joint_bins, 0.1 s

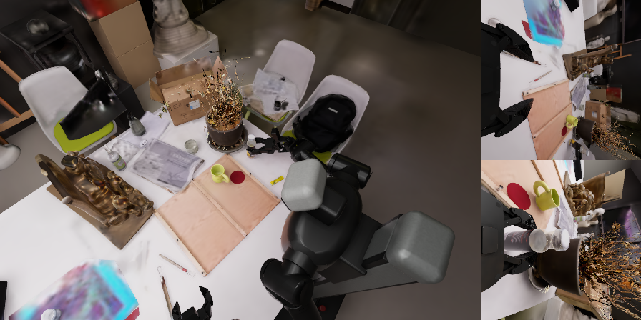R joints 3 -19 -17 -92 -9 17 39, 533 -354 106, 86 35 -37, 37 -93 -2, 54. L joints 32 7 59 -140 1 45 -76, 277 441 234, 76 -31 -57, -38 -93 0, 92. Camera 73 366 1356, 30 -42 -86, -81 -59 0

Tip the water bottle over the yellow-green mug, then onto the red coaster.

121 124 135 122 125 139 125 36 128 128 128 128 128 128 128 255
